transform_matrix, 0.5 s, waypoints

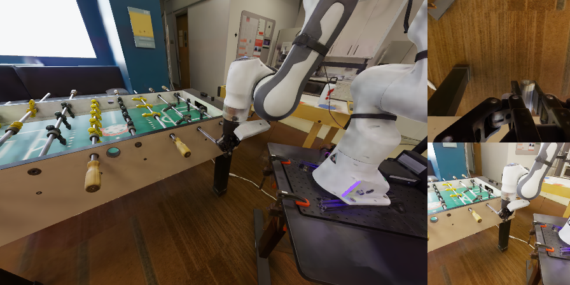R 415 -36 66, 3 -4 -100, 71 70 -1, 17. Camera 415 423 415, 11 -83 -55, -98 -17 5
matrix: -0.704 0.709 0.034 0.415 0.708 0.705 -0.044 -0.036 -0.055 -0.007 -0.998 0.066; gripper: 0.017

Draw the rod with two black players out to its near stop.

matrix: -0.706 0.707 0.039 0.353 0.706 0.707 -0.042 0.025 -0.057 -0.002 -0.998 0.068; gripper: 0.000
